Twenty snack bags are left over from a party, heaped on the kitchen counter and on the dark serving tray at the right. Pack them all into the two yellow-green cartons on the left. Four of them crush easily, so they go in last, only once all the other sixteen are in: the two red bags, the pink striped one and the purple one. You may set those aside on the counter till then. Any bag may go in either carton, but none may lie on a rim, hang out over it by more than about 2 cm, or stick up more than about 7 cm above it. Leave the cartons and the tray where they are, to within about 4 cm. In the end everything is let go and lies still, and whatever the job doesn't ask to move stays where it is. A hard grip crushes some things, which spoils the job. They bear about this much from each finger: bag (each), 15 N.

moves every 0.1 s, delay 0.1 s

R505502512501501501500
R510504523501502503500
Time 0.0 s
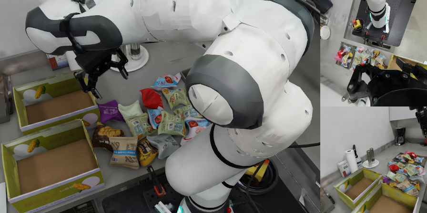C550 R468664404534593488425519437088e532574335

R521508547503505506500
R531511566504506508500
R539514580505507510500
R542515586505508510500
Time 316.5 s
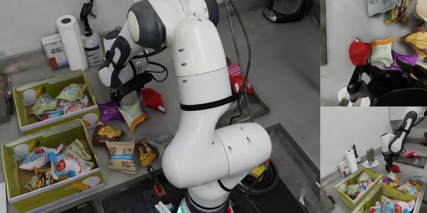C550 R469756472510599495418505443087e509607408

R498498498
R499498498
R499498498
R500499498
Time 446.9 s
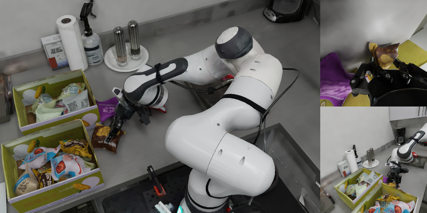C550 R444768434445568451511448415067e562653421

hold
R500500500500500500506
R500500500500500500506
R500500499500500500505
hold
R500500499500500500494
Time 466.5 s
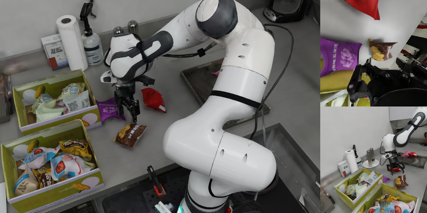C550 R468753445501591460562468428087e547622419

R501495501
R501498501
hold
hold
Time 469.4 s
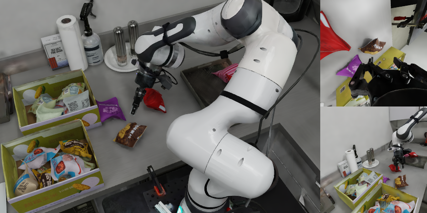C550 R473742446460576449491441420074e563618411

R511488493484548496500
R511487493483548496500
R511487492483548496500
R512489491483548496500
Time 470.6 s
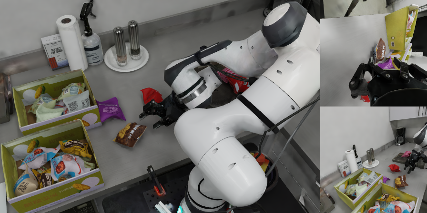C550 R485752440427568491432427502074e584620398

R490504509
R492500509
R494499508
R494499506
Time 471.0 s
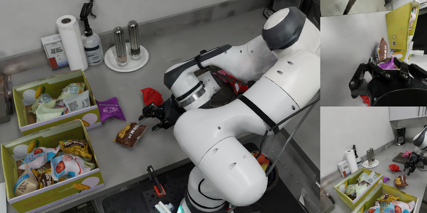C550 R484755441426567492433426504074e585624399

R494499505
R495498503
R496498502
R498498502
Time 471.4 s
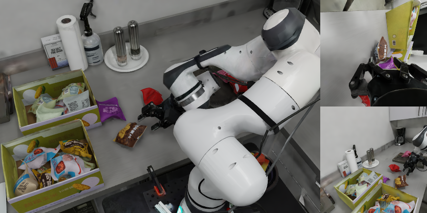C550 R483755442426566492433426503074e585625400

R499498501
R500498500
R501498500
R501498500
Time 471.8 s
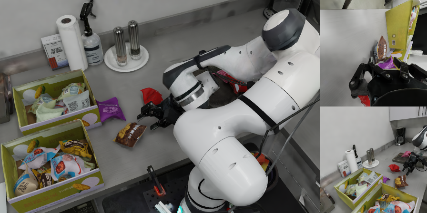C550 R482755442425566492434425502074e586626400

R501499499
R502499499
R502499499
R501499499
hold
R500499498
R500499498
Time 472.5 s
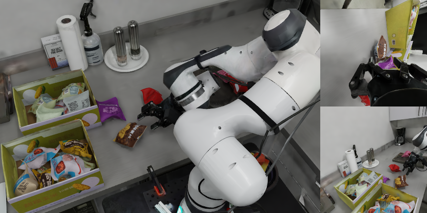C550 R483755443425566493434425503074e586626400

R500499498
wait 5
R498502500
R496504499
R493506499
R491507499499499499500
R490509500
R489511501
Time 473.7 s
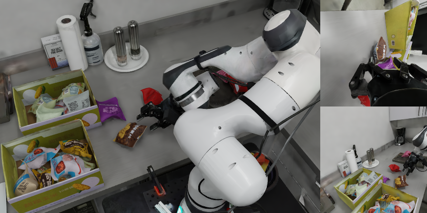C550 R482755442425565492434425503074e586626400

R489513502499500498500
R490514502
R490516503
R492515503
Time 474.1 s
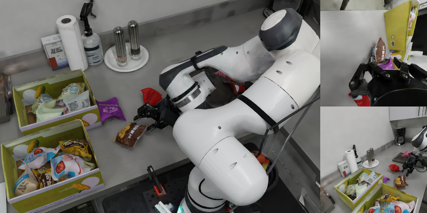C550 R479755441425566491434425503074e584627402

R493516504
R493516503
R492517503
R491517503
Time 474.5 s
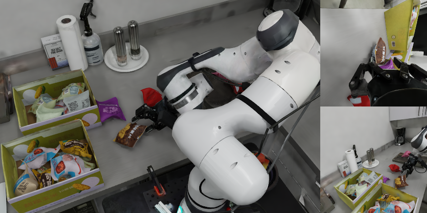C550 R477757441425566491434425503074e583629403

R491517503
R491517503
R491518503
R491518503
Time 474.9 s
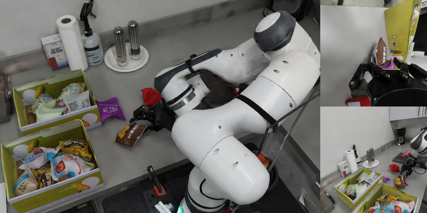C550 R475759440425566491434425503074e583631405

R491518502
R491518502
R491518502
R491518502
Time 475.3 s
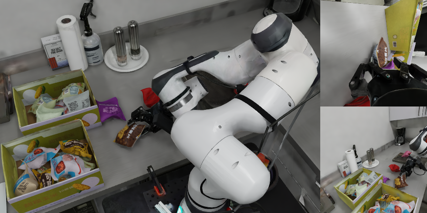C550 R472761440425566491434425504074e582634407

R492519502
R492519502
R492519502
R491519501
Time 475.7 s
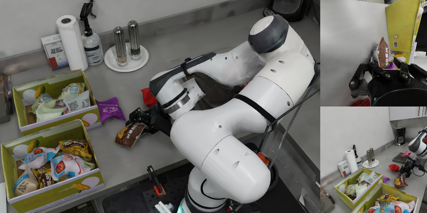C550 R470763440425566491434425504074e580636409

R493517501
R495515501
R498513502
R499512502
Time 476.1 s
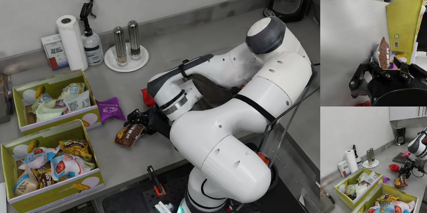C550 R469764440425566491434425504074e579638410

R499510501
R499507500
R499504500
hold
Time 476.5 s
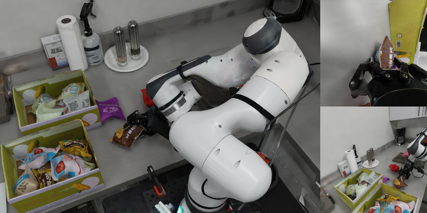C550 R468767441426567491433426504074e578639411

hold
hold
hold
hold
hold
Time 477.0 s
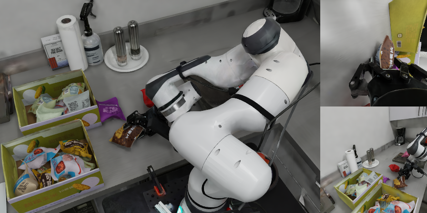C550 R468767441426567491433426504074e578640411

hold
hold
hold
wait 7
R500499499
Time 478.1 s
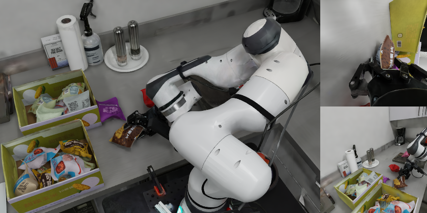C550 R468767441426567491433426504074e578640411

R500499499
R500499499
R500498499500500499494
R500498500500500499494
hold
R500499501
R500499501500500499494
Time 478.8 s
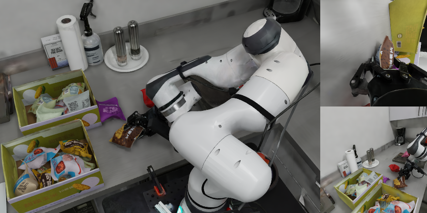C550 R468767440426567491433426504068e578640411

R500499501500500499494
hold
hold
hold
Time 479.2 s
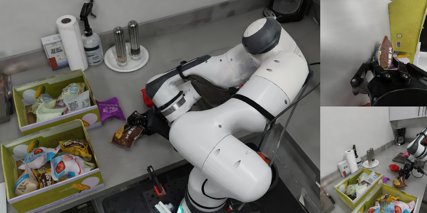C550 R468767441426567491433426504062e578639411

hold
hold
hold
hold
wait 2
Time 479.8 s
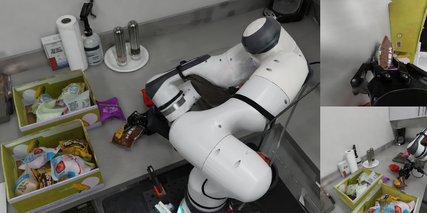C550 R468767441426567491433426503062e578639411

hold
hold
R501501500500500500506
R501501500500500500506
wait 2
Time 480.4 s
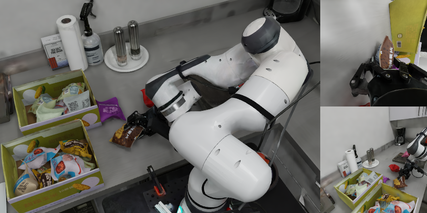C550 R468767440427567491432427504068e577639411

R499499501500500500493
R499499500500500500493
R499500500
R500500500
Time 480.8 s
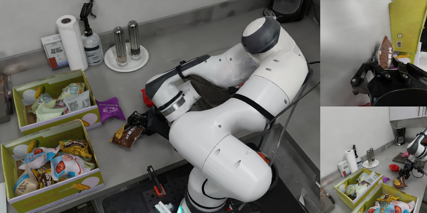C550 R468767441427567491432427504061e577639412

hold
hold
R500500500500500500506
R500500500500500500506
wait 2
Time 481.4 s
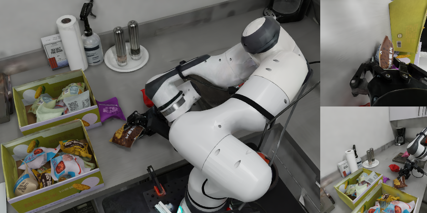C550 R468767440427567491432427504067e577639412

R500500500500500500493
R500500500500500500493
hold
hold
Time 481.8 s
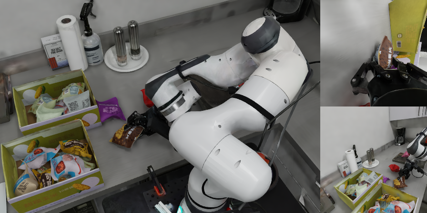C550 R468767441427567491432427504060e577639412

hold
hold
R500500500500500500506
R500500500500500500506
hold
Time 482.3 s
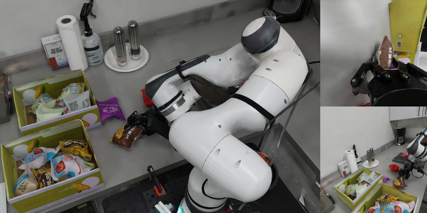C550 R468767441427567491432427504064e577639412

hold
R500500500500500500493
R500500500500500500493
hold
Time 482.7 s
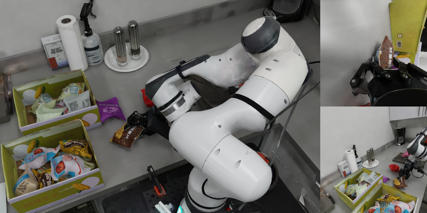C550 R468767441427567491432427504062e577639412

hold
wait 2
R500500500500500500506
R500500500500500500506
hold
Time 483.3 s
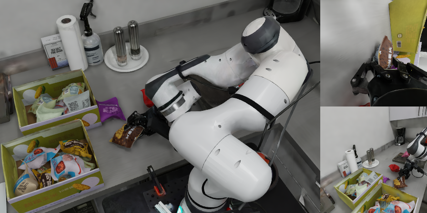C550 R468767441427567491432427504063e577639412

hold
R500500500500500501494
R500500500500500501494
hold
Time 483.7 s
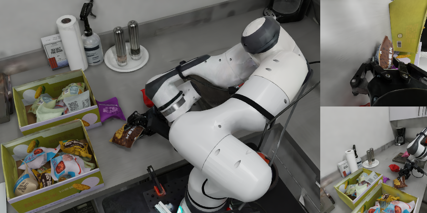C550 R468767440427567491432427504062e577639412

hold
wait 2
R500500500500500500505
R500500500500500500505
hold
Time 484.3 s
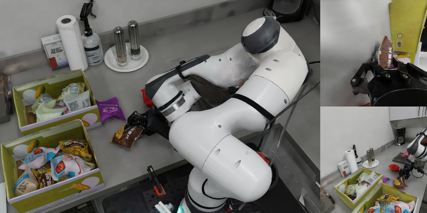C550 R468767440427567491432427504063e577639412

hold
R499499500500500501494
R499499500500500501494
hold
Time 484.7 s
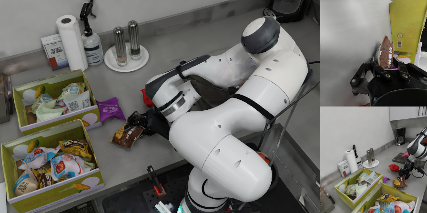C550 R468767440427567491432427504061e577639412

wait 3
R500499500
hold
R500496500
R500494500
R500489500
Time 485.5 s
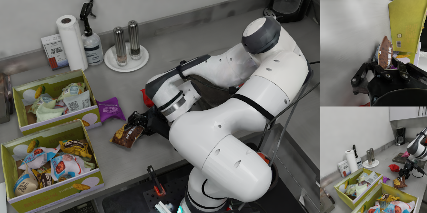C550 R468767441426567491432426504059e578639411

R499485500
R499474499
R499464498
R500458497
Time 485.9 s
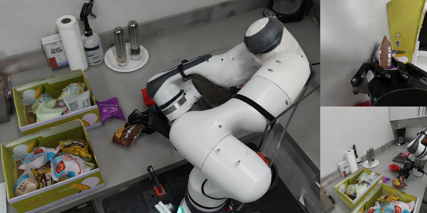C550 R468764442425566492434425504059e579638410

R501456495
R502466494498499497500
R502478493498499497500
R502487492498499497500
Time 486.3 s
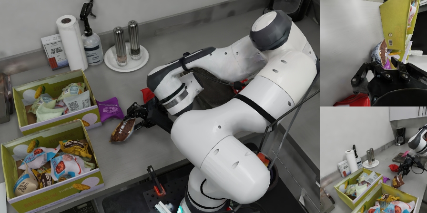C550 R468755442425565493434425503059e580631407

R500491493498499498500
R499492495
R499492496
R500493497
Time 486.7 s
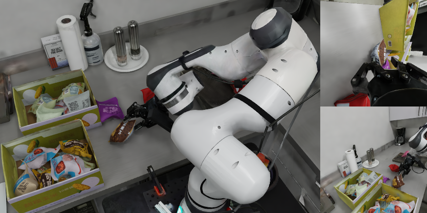C550 R468754441425566492434425503059e580629407

R500495498
R500497499
hold
hold
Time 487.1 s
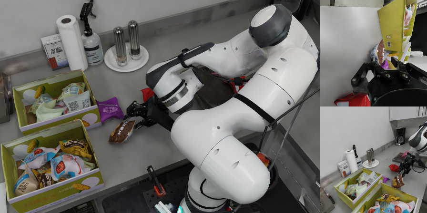C550 R469752441426567491433426504059e579626406

R499502500
R499502501
R499502501
R499502501
R499502501
R499502501
R500502501
R500502502
R500502502
R500502502
R500502501
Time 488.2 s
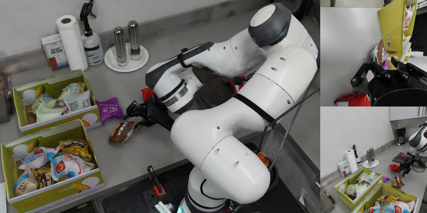C550 R468752440426567491432426503059e578625406

hold
hold
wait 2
R499500500500500500515
R499500500500500500515
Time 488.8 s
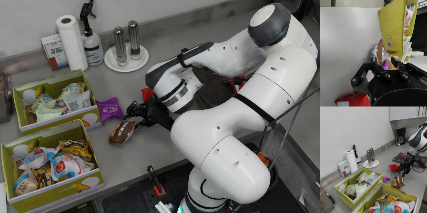C550 R469752441427567491432426504060e578625406

R499500500500500500512
hold
hold
hold
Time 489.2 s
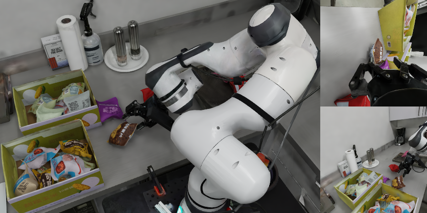C550 R468752441427567491432426503074e578626406

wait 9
R502504499503505501500
R504508497506510503500
R506514493511517505500
R508518488516522509500
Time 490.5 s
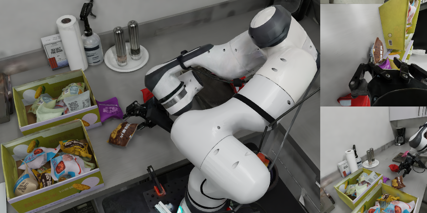C550 R469754441427568497431427506074e581630406

R507515487516521510500
R502509490516519512500
R496499498512513510500
R494493504509508508500
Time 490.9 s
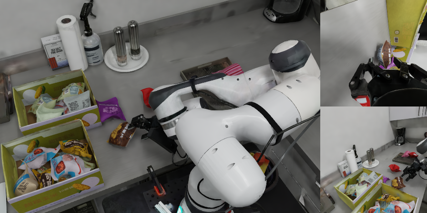C550 R473761436426565518436424510074e594652399

R495490507507503504500
R498490507506501502500
R500491506506500500500
R501491506505500500500
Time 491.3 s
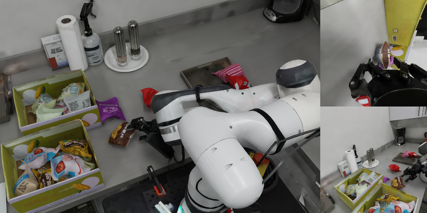C550 R472761436424561524440421511074e598663393

R500492504504500501500
R500493502
R500495500
R500497499
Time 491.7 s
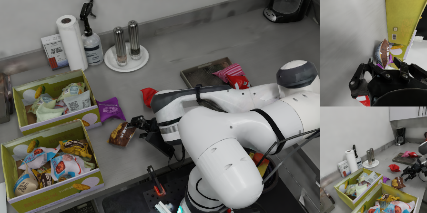C550 R472760438424560526440420508074e598664393

R500498498
hold
hold
hold
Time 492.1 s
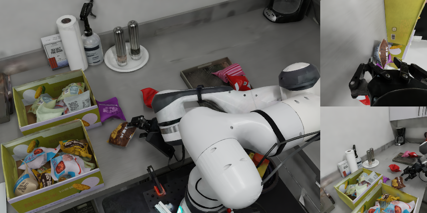C550 R472759438424559527441420508074e599664392

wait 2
R498502501500499498500
R495504502500499496500
R492505503500498494500
R489506502499498493500
R489508503498497493500
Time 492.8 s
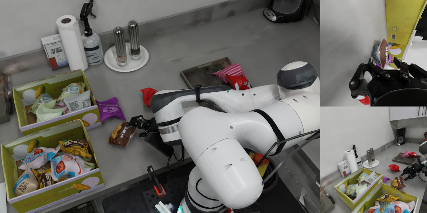C550 R471759438425560527439421506074e597664394

R490509504498498492500
R493509506497498492500
R495509506497499492500e471473532
R496509506497499494500e474476528
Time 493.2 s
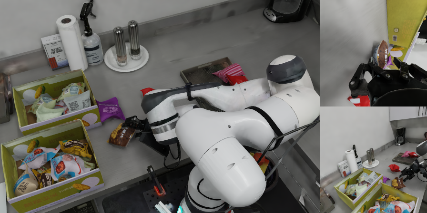C550 R467760438427563526435424504074e592664400

R497509506497499495500
R498511505498499496500
R499512504498500496500
R499513504498500497500
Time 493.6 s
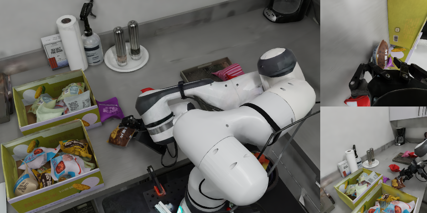C550 R464761439429565525433426504074e588662405

R498513504498501497500
R496513505498501498500
R494513505498501498500
R493513505e482497515
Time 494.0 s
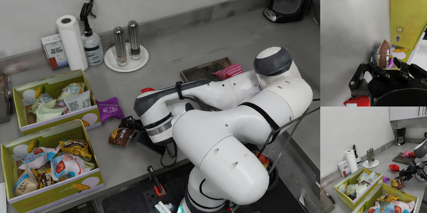C550 R464763440429566525432427504074e586662407

R493512504e483496514
R495511503497501499500
R498509503497501499500
R500507503
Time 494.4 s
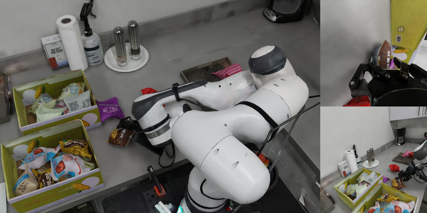C550 R462765440429566524432427504074e583662409

R501506503
R501506502
R500505501
R500504500
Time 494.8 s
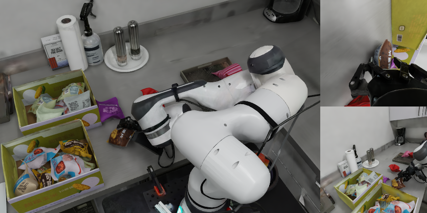C550 R462766441430567525432427506074e583662409

hold
hold
R502499500
R502498499
